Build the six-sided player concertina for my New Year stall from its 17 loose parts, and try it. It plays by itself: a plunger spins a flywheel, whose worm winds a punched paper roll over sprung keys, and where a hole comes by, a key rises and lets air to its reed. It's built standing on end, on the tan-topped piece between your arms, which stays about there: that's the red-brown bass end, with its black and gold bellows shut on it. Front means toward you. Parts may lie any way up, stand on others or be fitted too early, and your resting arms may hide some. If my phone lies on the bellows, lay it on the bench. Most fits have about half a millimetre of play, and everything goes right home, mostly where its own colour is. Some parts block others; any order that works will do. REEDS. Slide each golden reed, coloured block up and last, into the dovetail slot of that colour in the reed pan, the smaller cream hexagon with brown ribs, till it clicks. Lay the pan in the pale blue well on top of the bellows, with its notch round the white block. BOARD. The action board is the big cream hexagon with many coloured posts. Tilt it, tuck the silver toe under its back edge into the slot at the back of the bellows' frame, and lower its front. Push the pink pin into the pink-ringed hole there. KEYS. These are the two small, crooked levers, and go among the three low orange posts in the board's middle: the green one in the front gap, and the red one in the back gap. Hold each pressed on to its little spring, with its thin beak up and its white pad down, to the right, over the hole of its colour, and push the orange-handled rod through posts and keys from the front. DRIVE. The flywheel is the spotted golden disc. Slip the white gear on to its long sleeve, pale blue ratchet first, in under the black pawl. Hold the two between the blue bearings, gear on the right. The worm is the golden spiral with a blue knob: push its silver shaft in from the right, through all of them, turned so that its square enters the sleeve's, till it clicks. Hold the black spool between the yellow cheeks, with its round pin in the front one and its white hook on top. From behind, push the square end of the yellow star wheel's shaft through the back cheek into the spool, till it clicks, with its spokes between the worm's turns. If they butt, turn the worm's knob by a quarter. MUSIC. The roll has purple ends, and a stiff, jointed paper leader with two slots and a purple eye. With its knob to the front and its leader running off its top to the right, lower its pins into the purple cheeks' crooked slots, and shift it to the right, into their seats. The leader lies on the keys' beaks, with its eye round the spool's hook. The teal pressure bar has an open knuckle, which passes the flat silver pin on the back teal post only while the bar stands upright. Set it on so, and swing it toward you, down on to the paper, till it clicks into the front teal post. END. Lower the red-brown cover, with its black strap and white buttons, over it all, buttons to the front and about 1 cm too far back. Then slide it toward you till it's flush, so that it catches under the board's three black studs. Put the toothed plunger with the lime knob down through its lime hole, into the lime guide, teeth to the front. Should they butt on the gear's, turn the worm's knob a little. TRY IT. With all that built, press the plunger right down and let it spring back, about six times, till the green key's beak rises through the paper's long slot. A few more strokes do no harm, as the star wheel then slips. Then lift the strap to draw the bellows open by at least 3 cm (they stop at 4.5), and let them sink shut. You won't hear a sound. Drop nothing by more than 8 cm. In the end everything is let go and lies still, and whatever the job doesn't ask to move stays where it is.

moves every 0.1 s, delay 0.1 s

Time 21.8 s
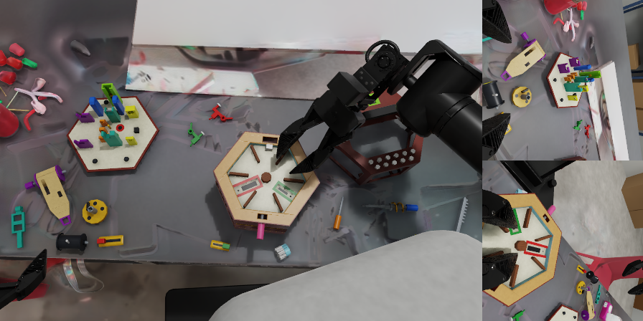C572 R520688312439563453439499579035e601625272 L400693278526559577594504465093e443641167

R498500502
hold
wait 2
R498505498
R496510496
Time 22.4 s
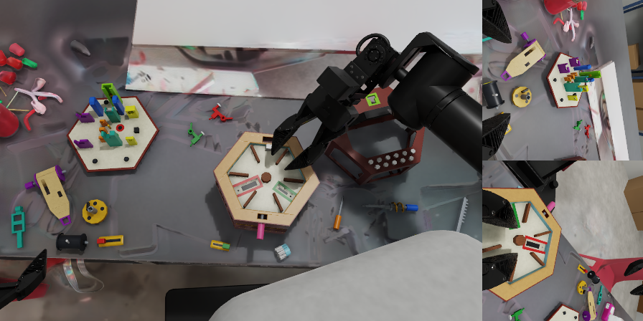C572 R519688313440564452438500578035e598624274 L400693278526559577594504465093e443641167

R494511495
R495511495
R495509496
R495509496
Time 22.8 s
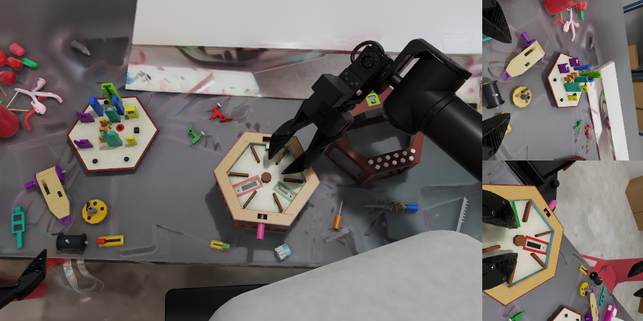C572 R517692312440565452438500578035e597625274 L400693278526559577594504465093e443641167

R496508497
R496507497
R496506497
R497506497
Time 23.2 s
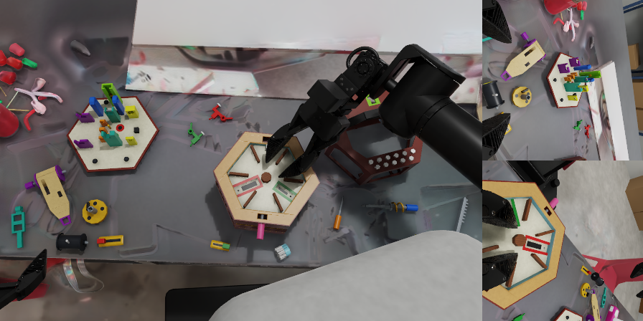C572 R516695311440565452438500578035e596626273 L400693278526559577594504465093e443641167

R497506497
R497505498
R497504497
R497504497e501498501
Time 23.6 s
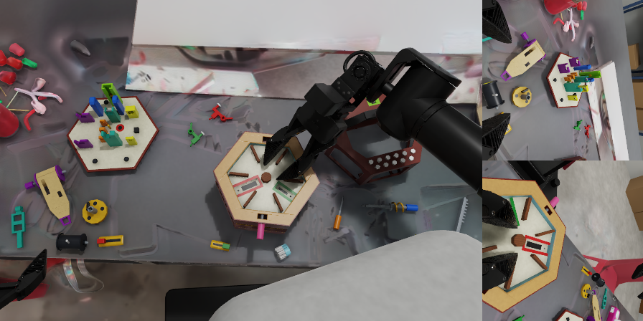C572 R515696310440564452438500578035e595627273 L400693278526559577594504465093e443641167

R496504497
R498503498
R497503499
R496503498
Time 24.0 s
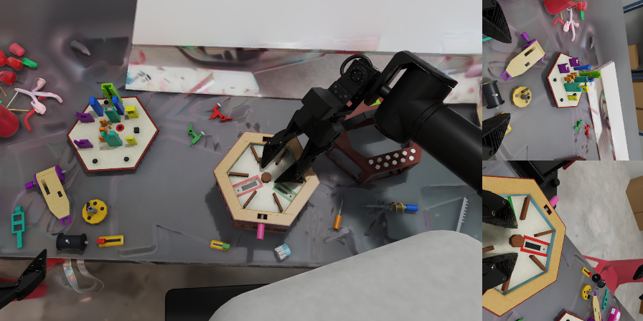C572 R514698309440564452438501578035e594626273 L400693278526559577594504465093e443641167

R496504497
R496504496
R497503497
R498502498500500500464
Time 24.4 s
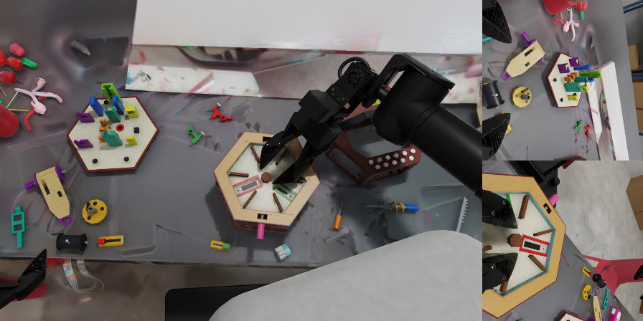C572 R513699309440565452438500578035e594627273 L400693278526559577594504465093e443641167

R498501499500500500464
R498501498500500500474
R498501498500500500481
R499501499500500501481
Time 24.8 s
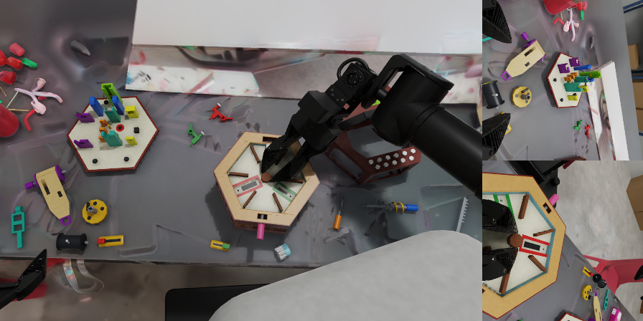C572 R513699309440565452438501578020e594627273 L400693278526559577594504465093e443641167

R499501499500500501481
R499501499
hold
hold
